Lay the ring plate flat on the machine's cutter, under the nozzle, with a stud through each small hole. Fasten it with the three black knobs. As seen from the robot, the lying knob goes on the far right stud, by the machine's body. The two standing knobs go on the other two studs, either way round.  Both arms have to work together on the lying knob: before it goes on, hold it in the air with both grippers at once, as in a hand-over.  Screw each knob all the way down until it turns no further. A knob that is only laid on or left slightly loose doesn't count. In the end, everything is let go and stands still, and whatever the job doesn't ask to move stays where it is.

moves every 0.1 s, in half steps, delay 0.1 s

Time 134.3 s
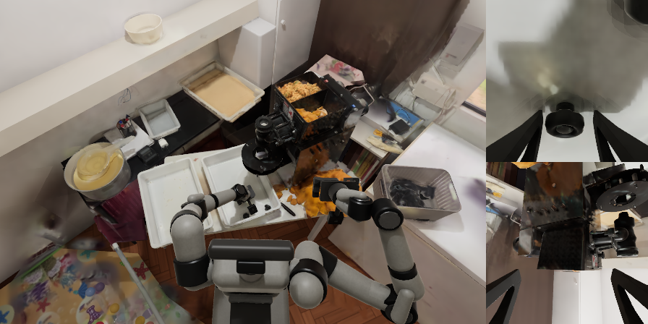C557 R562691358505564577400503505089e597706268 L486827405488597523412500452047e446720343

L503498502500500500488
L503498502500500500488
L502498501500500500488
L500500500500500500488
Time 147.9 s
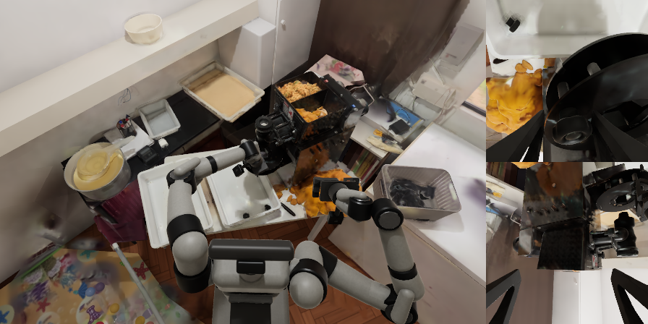C557 R562691358505564577400503505089e597706268 L512756412524593528451487586047e441683352

L489506498474408474500e467528495
L480518494470406476500
L484516495482444488483
L488506500496484499483
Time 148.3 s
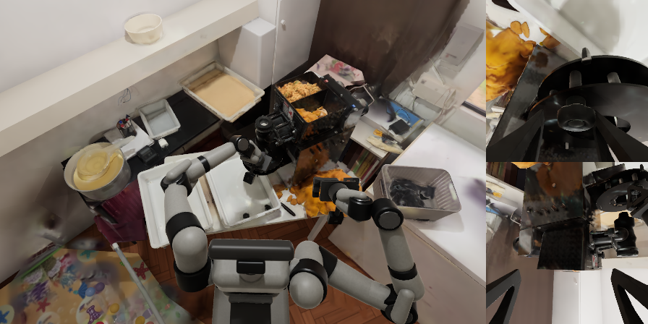C557 R562691358505564577400503505089e597706268 L511757412524593527411510545039e437687351

L494502501500500500485
L498500499500500500491
L498500499506524506492
L498500499513550513492
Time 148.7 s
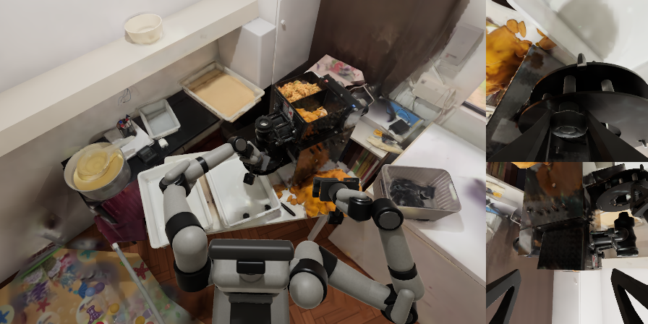C557 R562691358505564577400503505089e597706268 L510757413524593527414507550031e436687351

L501500498512558518490
L501500498512558518490
L501500498508536513492
L499500497504510508490
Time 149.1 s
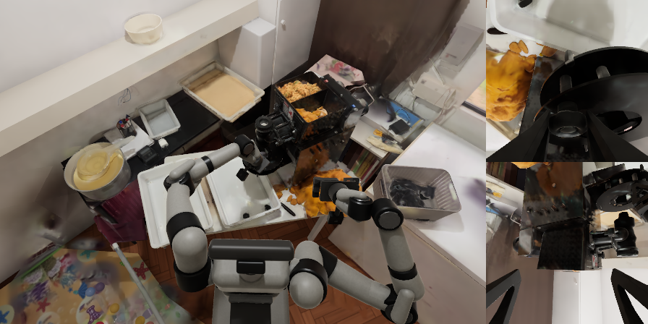C557 R562691358505564577400503505089e597706268 L510757413525593526437495577034e439687352

L499500497501502503490
L499500497501502503490
hold
hold
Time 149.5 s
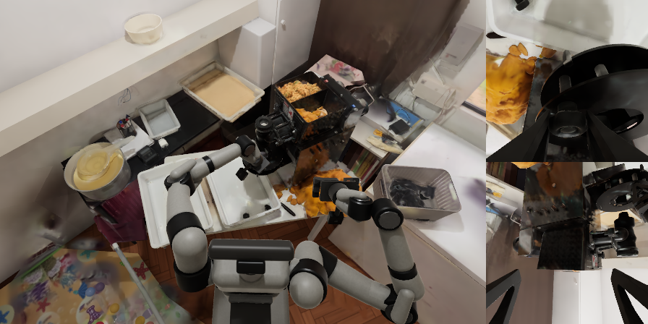C557 R562691358505564577400503505089e597706268 L510757413524593526437495577034e440687352

L499500497501502503515
L499500497499502502515
L501498498500500500510
L497496505
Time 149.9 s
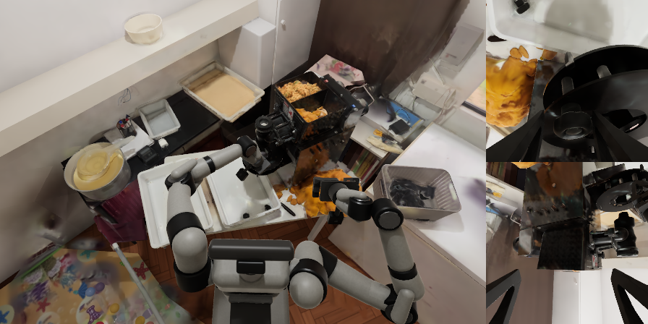C557 R562691358505564577400503505089e597706268 L511758412523594526438494578047e440686352

L494476501
L495456497
L493462474493484503500
L490482457487470508500
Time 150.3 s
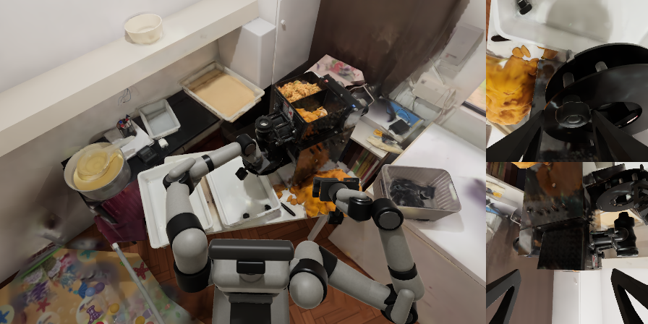C557 R562691358505564577400503505089e597706268 L510752410521594526434494575047e439684352

L484504444485466512500
L479510448484466513500
L476516460486464510500
L476526467487464508500
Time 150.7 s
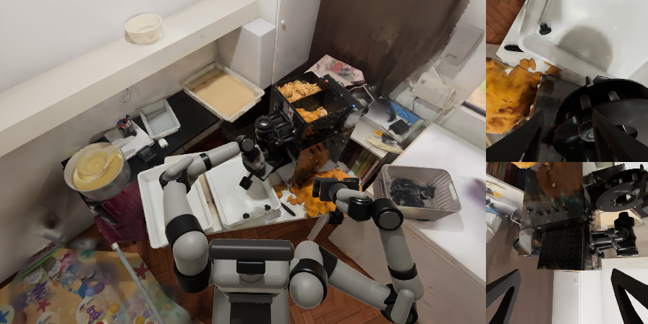C557 R562691358505564577400503505089e597706268 L509754397509598517419498559047e437680351

L468548472484466506500
L471560471482468505500
L478546483487476501500
L474554481487478501500
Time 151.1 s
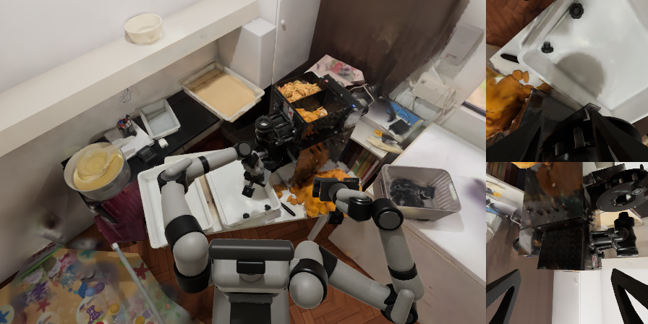C557 R562691358505564577400503505089e597706268 L504763391503600508409499542047e436681350

L474562481486472503500
L475562479486474503500
L473566475484476502500
L474566478484472502500
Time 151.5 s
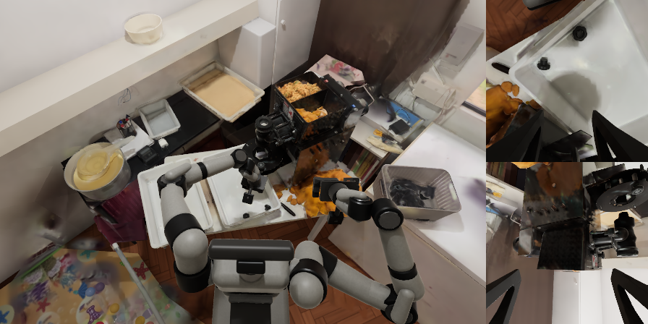C557 R562691358505564577400503505089e597706268 L501773388503600500404503527047e434686349

L473564480485474505500
L473564475485476505500
L475566476484472502500
L478562476484474502500
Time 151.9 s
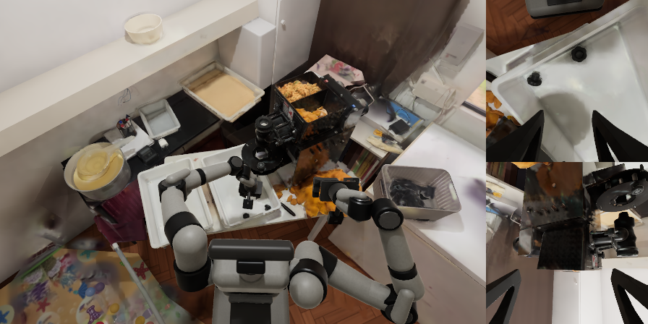C557 R562691358505564577400503505089e597706268 L497785384502600491401503510047e433693348

L473568475483474503500
L475570476483472503500
L480562480486476503500
L489562481490484501500
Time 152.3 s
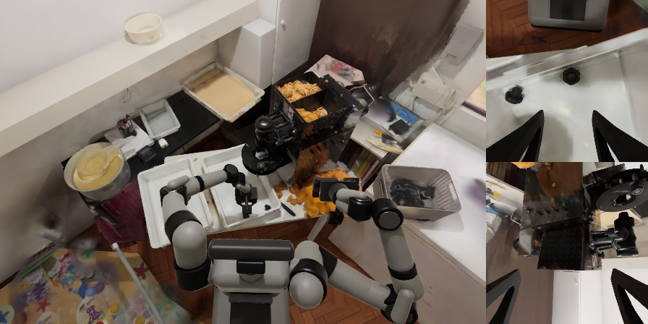C557 R562691358505564577400503505089e597706268 L492799379502598480400500493047e433700347

L497558491494490498500
L497556493496492499500
L498534492497494501500
L503526495
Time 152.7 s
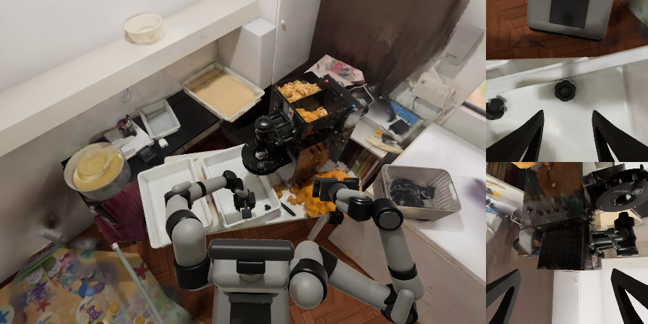C557 R562691358505564577400503505089e597706268 L490808377502597477401499487047e435706346

L504526501498496499500
L501530498497496498500
L500526493
L501522496498496499500
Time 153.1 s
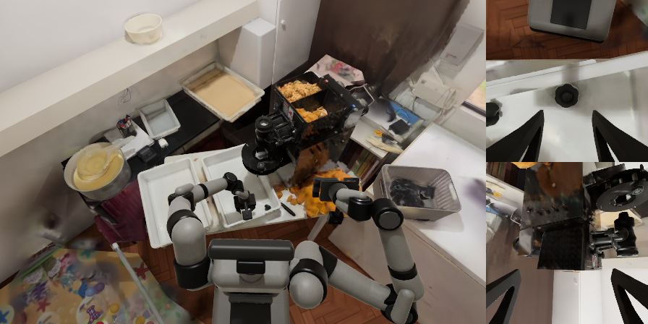C557 R562691358505564577400503505089e597706268 L491812378503597477401500486047e437709346

L501516498
L500514500
L498516499
L499516497
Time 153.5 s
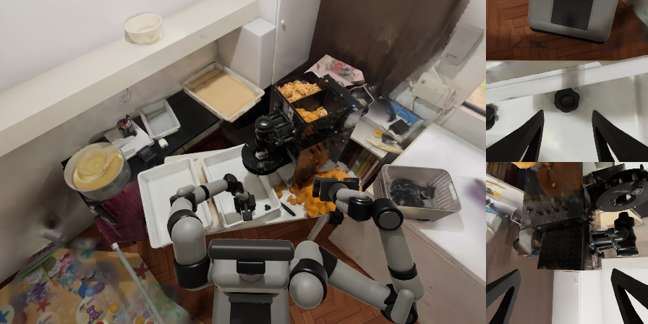C557 R562691358505564577400503505089e597706268 L491815378504597477401500485047e438711346

L501516496497498501500
L499510497
L499506497
L499504497
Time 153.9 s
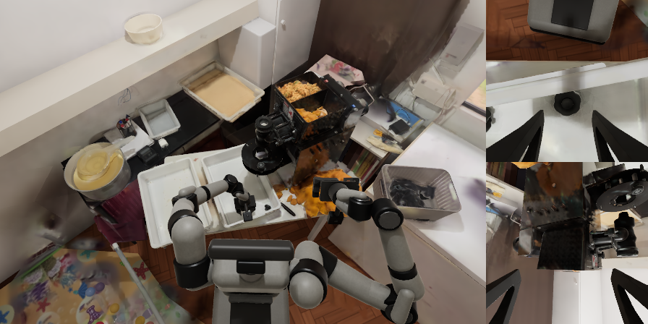C557 R562691358505564577400503505089e597706268 L491816378504597477401500484047e439712346

L497504498
L497504498
L497504498
L497504498
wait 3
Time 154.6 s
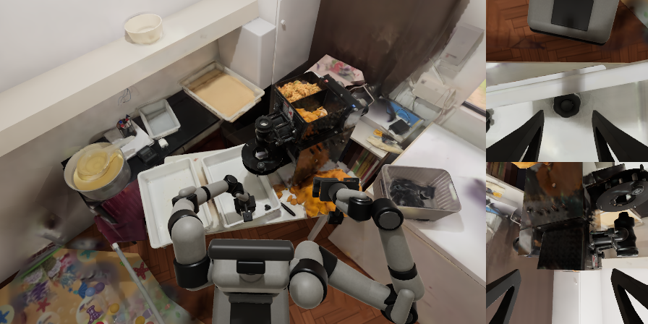C557 R562691358505564577400503505089e597706268 L491816377504597476401500484047e440713345

hold
L501516498
L503530499
L506532494
L512524493
L510518499
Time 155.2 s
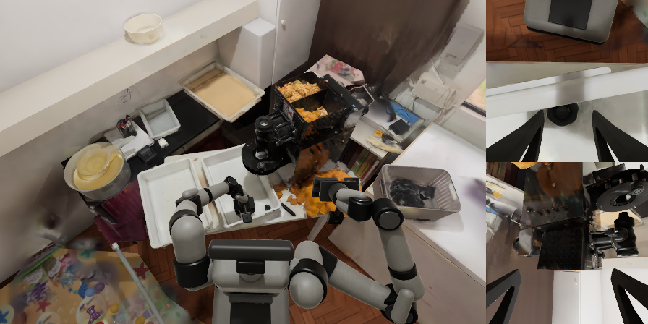C557 R562691358505564577400503505089e597706268 L491822377503597476401499484047e443715345

L507514500
L507508497
L508506498
L506508502
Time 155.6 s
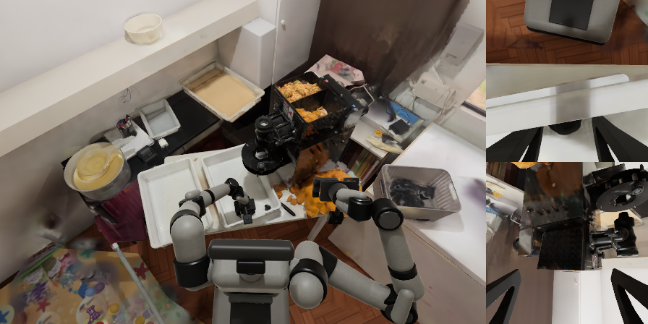C557 R562691358505564577400503505089e597706268 L491824377503597476401499484047e445717345

L504510501
L504512498
L506510499
L506504499499500497494
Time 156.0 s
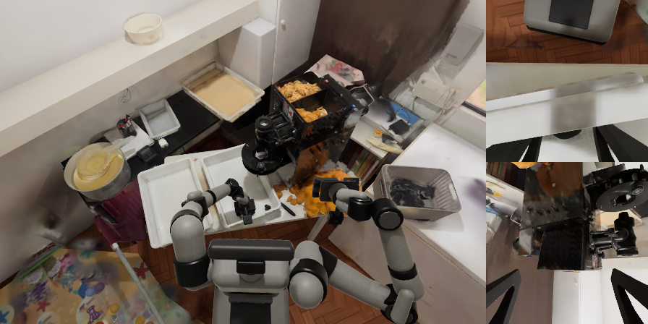C557 R562691358505564577400503505089e597706268 L491827378503597476401499484047e447718345

L507500500499500497494
L504498501501500498488
L503500499500500500488
L506498502501500498488
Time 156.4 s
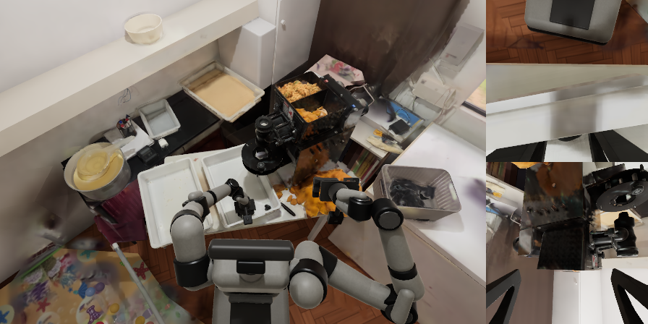C557 R562691358505564577400503505089e597706268 L491827377504597476401500484033e448718345

L503500499500500500488
L503500499500500500494
L502500501500500500494
L500500500500500500494
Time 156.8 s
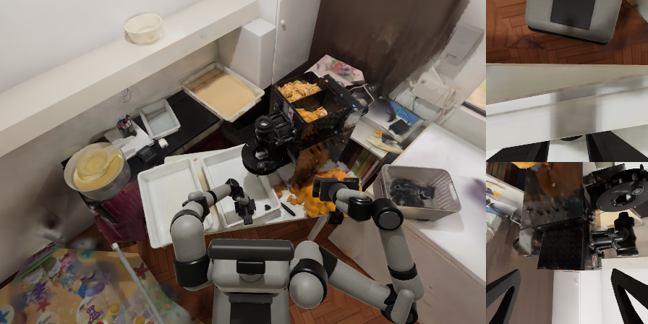C557 R562691358505564577400503505089e597706268 L491827377504597476401500484032e448718345

L501500498500500500504
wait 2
L500490507500494500500
L498480513500488500500
L496482514500476500500
L488490518502464501500
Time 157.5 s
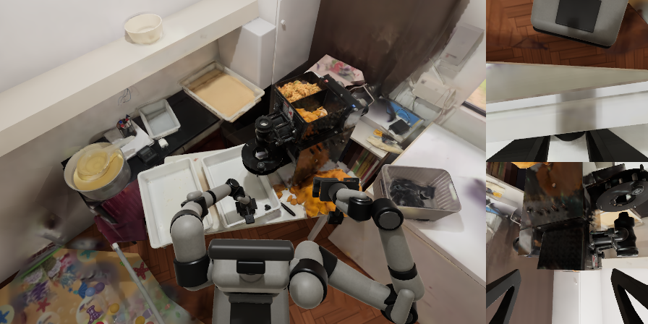C557 R562691358505564577400503505089e597706268 L494824378508597476403502475032e445718344

L486496515501460503500
L488500511499462502500
L493500510499462502500
L496502507499460502500
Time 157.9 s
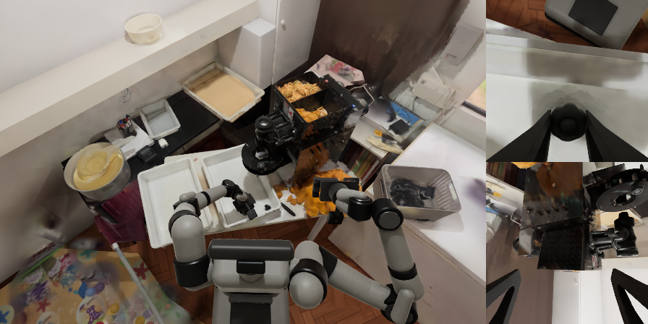C557 R562691358505564577400503505089e597706268 L492824383514597480415502448032e439717343

L495502504497462501500
L493502503497462501500
L494502506499460502500
L496500507500460500500
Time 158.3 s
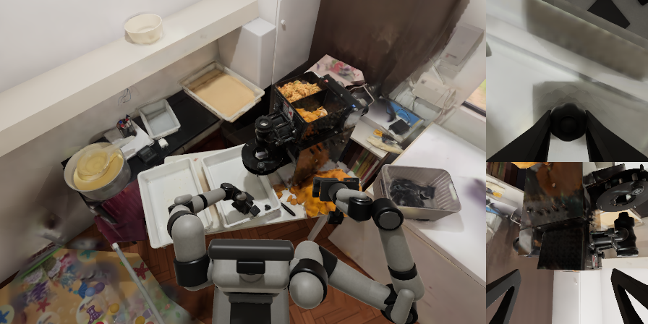C557 R562691358505564577400503505089e597706268 L492824384518597484433500426032e435719341

L497500508499462497500
L497502508498460499500
L496502509500460500500
L501500510501460498500
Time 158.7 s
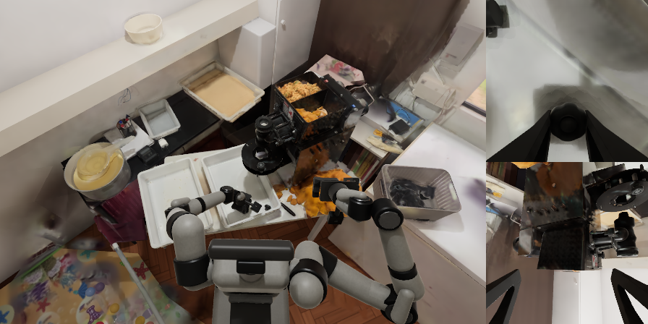C557 R562691358505564577400503505089e597706268 L491824386521597489456500410032e432720338

L501498510501460498500
L497500508498460499500
L497500508498460499500
L498500511500460500500
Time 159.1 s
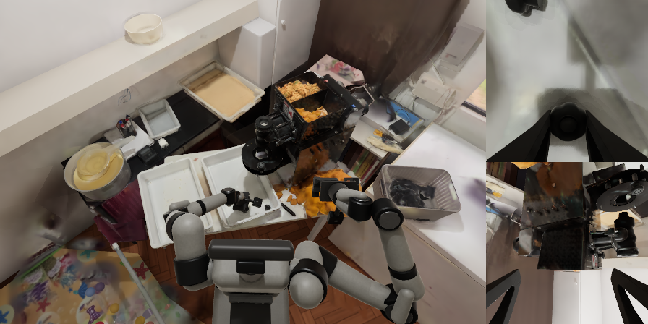C557 R562691358505564577400503505089e597706268 L491824388524597496484500401032e431723336

L499502509500462500500
L502502508501462498500
L503500507499460497500
L508500505499460497500
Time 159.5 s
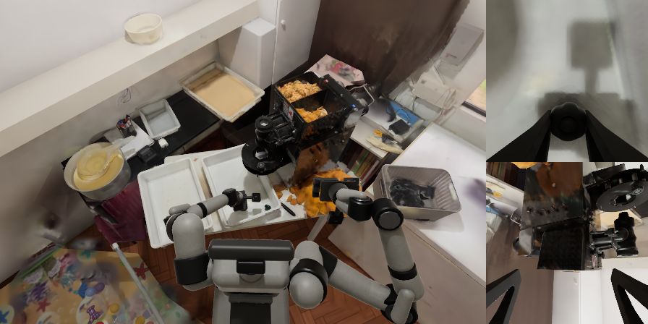C557 R562691358505564577400503505089e597706268 L489824390523597503513500401032e431726334

L507506504499472497500
L507510500499486497500
L503510502500490500500
L499510504500492500500
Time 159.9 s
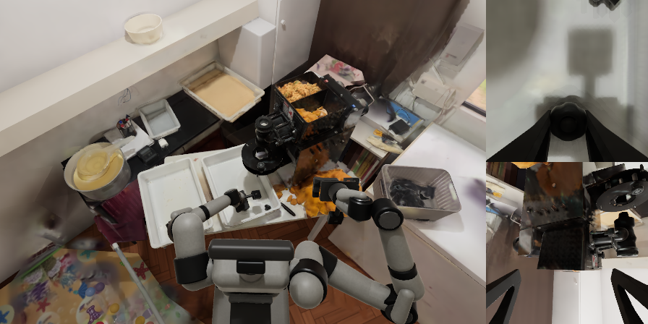C557 R562691358505564577400503505089e597706268 L490826391523597507527500404032e433730332

L502510501
L500508500
L502504501500500500519
L502502501500500500519
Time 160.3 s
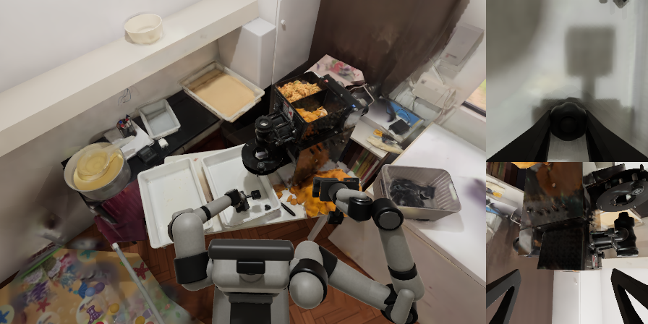C557 R562691358505564577400503505089e597706268 L490827391523597507528500404037e434731332

L500502500500500500512
hold
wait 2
L502500501503504488500
L502500501505508477500
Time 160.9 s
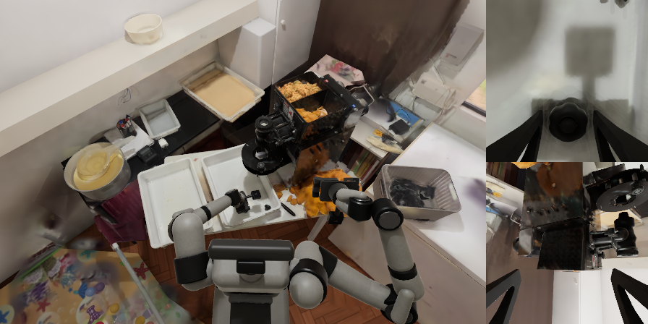C557 R562691358505564577400503505089e597706268 L492827392527596507527500404049e433731331

L492502497505508474500
L489504495503508473500
L496500492504510472500
L498500496504510472500
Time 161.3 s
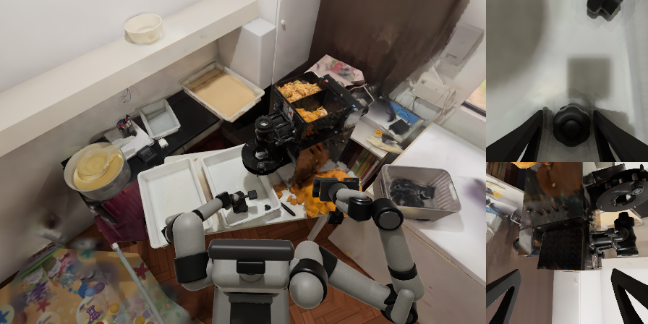C557 R562691358505564577400503505089e597706268 L492826392546588510520500402049e428732328

L494502494503508473500
L494504494503508473500
L496504492501506484500
L494506494
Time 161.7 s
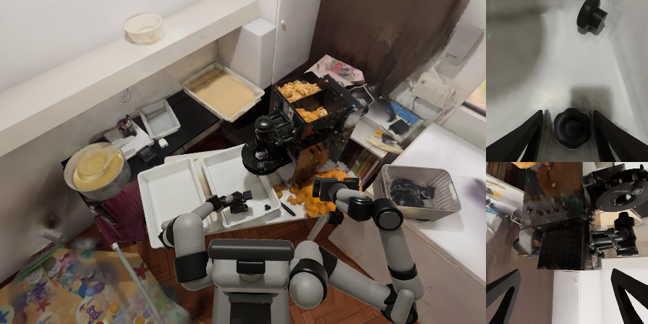C557 R562691358505564577400503505089e597706268 L491826392561579510515501401049e426733325

hold
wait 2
L502498497
L504496498
L503496499500500500494
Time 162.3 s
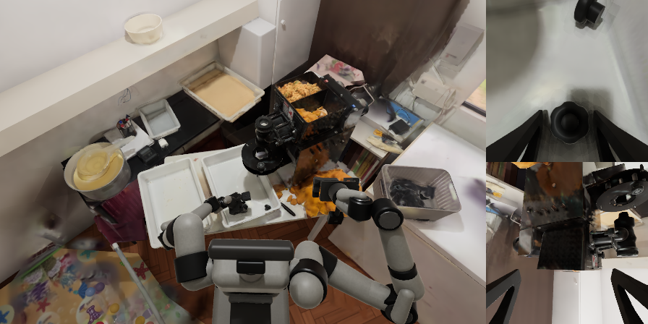C557 R562691358505564577400503505089e597706268 L491826391561578509514500401049e425734325

L502496501500498500494
L500500500500498500488
L500500500500500500488
L498500499500500500488
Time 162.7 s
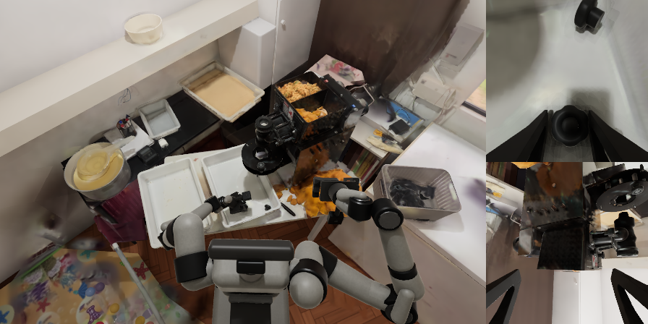C557 R562691358505564577400503505089e597706268 L491826392561578509515500401032e425734325

L500500500500500500488
L500500500500500500488
L498500499500500500488
L500500500500500500494
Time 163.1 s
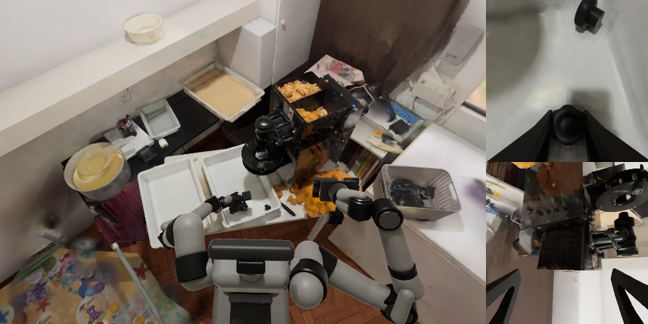C557 R562691358505564577400503505089e597706268 L491826392561578509515500401030e425734325

L500500500500500500494
L500500500500500500494
L501500498500500500504
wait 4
L500472500
L499444502
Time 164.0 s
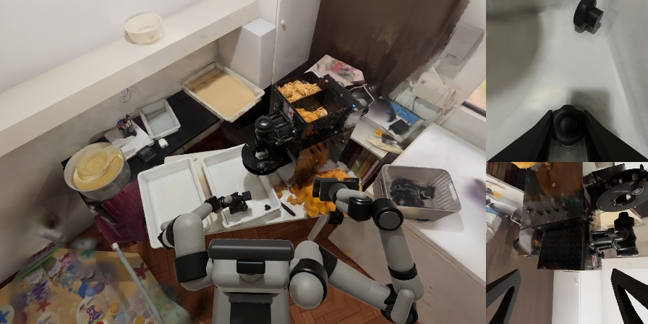C557 R562691358505564577400503505089e597706268 L492825390562578509515499401030e423732324

L496418507
L489404517503496502500
L486394524503492502500
L485394526503492502500
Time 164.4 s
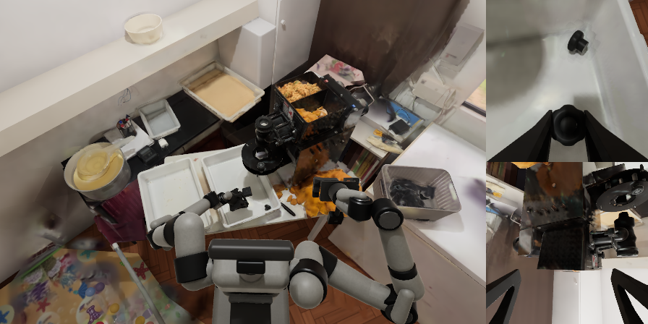C557 R562691358505564577400503505089e597706268 L492807391562578510517499402030e416725324

L478402541502488501500
L473408559502486501500
L469410573503484499500
L470406578503484499500
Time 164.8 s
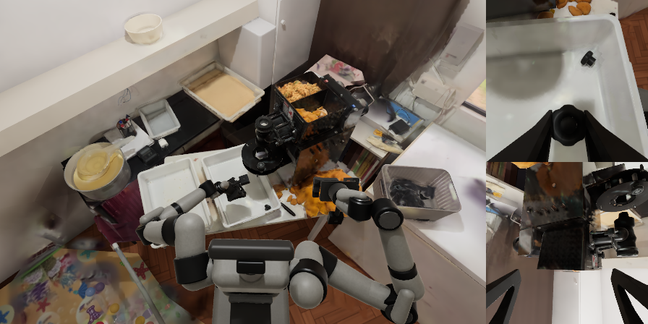C557 R562691358505564577400503505089e597706268 L488789399561578515527498404030e411717326

L472406575503484499500
L475408570501486498500
L475408570501486498500
L476406573501484498500
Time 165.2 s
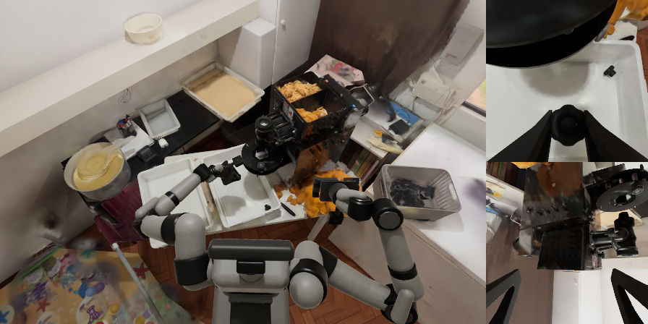C557 R562691358505564577400503505089e597706268 L482772413560577522538497407030e410710330

L477410571501484498500
L484412568501486498500
L497422570501484498500
L512428573501482498500
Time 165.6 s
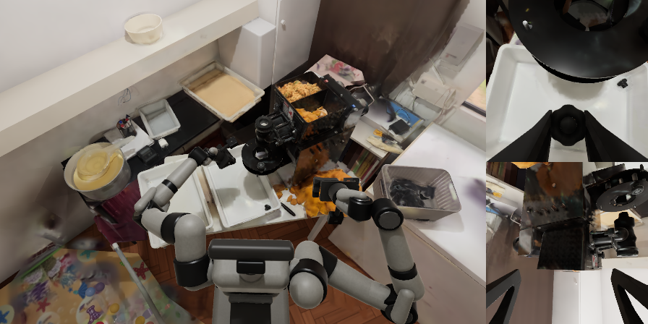C557 R562691358505564577400503505089e597706268 L477757427556577529549497413030e413705336

L539450561502482497500
L548468551502486497500
L546482535501490496500
L532486528501490498500
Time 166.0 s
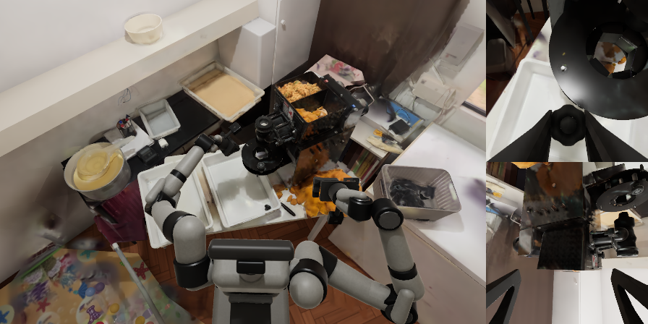C557 R562691358505564577400503505089e597706268 L485751436555576534558495418030e421705343

L524490525
L518494524
L516494520
L515494517
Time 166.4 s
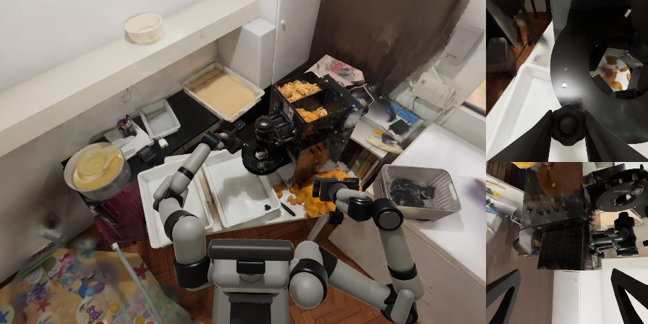C557 R562691358505564577400503505089e597706268 L488752440554576536560495421030e427705345

L513492516
L510494511
L506498506
L502502504
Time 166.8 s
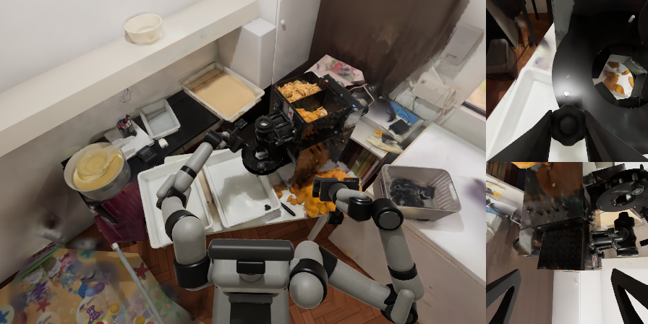C557 R562691358505564577400503505089e597706268 L489752441554576537561496421030e429705346

L502506504
L502504504
L502504504
hold
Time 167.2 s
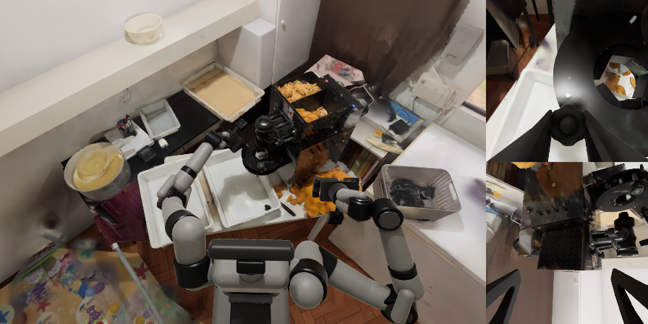C557 R562691358505564577400503505089e597706268 L489752442554576537561496421030e429705347

hold
hold
hold
hold
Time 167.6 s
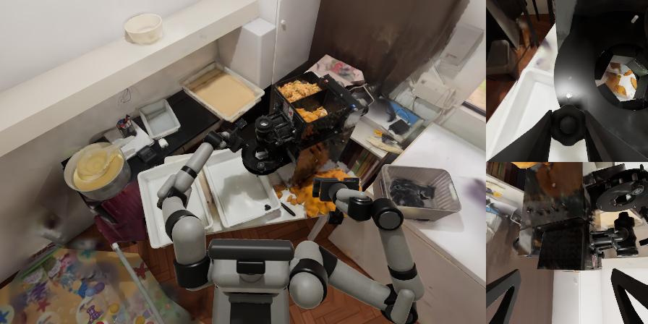C557 R562691358505564577400503505089e597706268 L490752442554576537561496420030e430706347

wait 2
L511502509
L522506517
L521502512
L519496510
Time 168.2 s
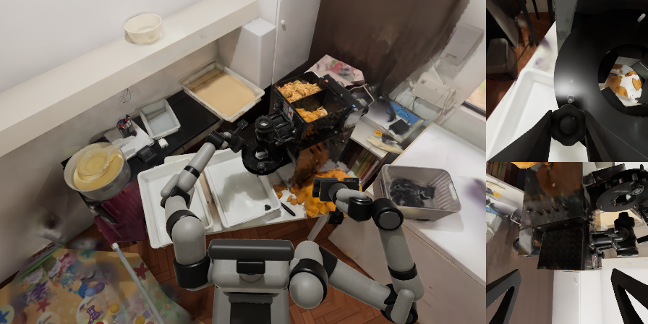C557 R562691358505564577400503505089e597706268 L492755443554576536561495421030e432706348

L516500513
L511502509
L506506502
L499510502
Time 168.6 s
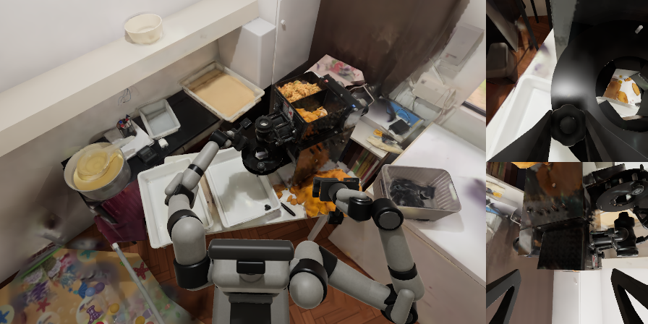C557 R562691358505564577400503505089e597706268 L495755445554575537560496420030e435705349

L497510501
L499510497
L501510496
L503510495
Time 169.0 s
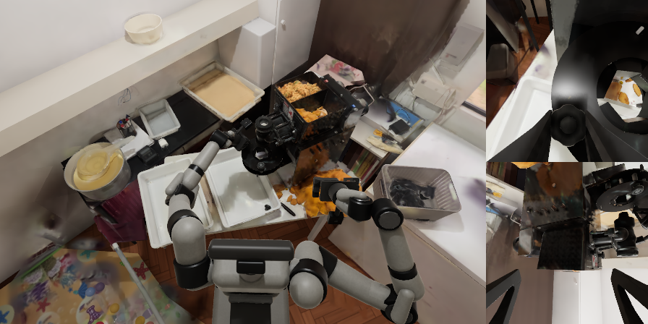C557 R562691358505564577400503505089e597706268 L495755446554575537560497420030e436706349

L503512495
L503512495
L502516497
L499520497
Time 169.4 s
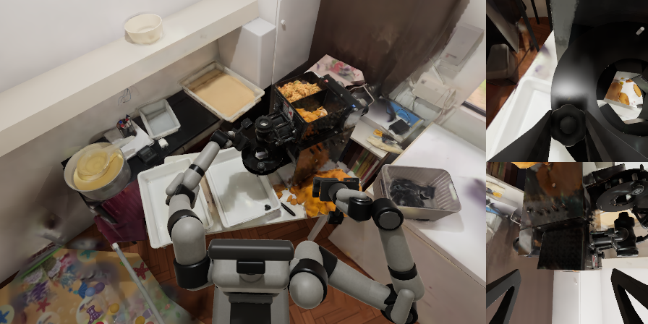C557 R562691358505564577400503505089e597706268 L495755446554575538560497420030e436706349

L498518496
L498512496
L498512496
L499512494
L498512496
L498512496
L498512496
L498512496
L498510496
L498512496
L499512494
L498512496
L498510496
L498510496
L499510494502512497490
L499510494504524493490
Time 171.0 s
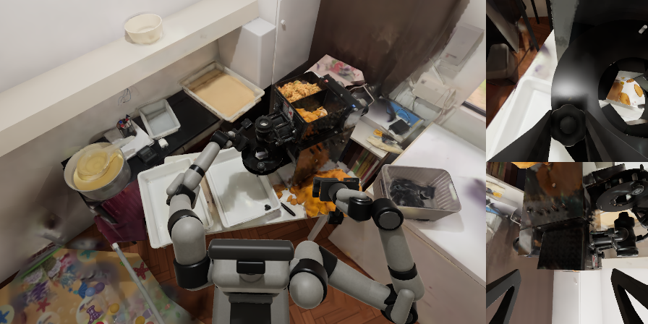C557 R562691358505564577400503505089e597706268 L495756446556574537558497418030e436706349

L501510496504528493504
L502508497504528493500
L502508497504528493500
L502508497504528493490
